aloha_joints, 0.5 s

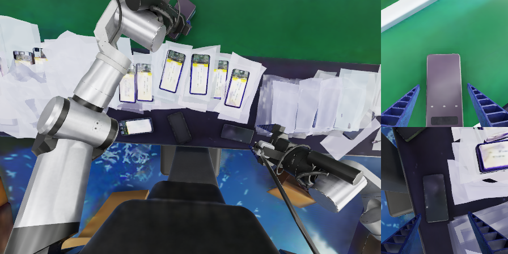R joints 29 -86 16 -136 -66 34 -131, 139 -250 105, 11 46 -88, 97 -26 -1, 84. L joints -57 18 -37 -44 46 46 96, 562 64 48, 46 -30 -84, -54 -84 1, 84. Camera 311 2 716, -23 -1 -97, 6 -100 -1
[-0.994, 0.312, -0.650, -0.763, 0.799, 0.801, 1.675, 0.81, 0.508, -1.507, 0.279, -2.381, -1.157, 0.601, -2.292, 0.81]

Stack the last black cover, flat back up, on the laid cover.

[-0.863, 0.602, -0.675, -1.533, 0.731, 1.197, 1.254, 0.81, 0.508, -1.507, 0.279, -2.381, -1.157, 0.601, -2.292, 0.82]
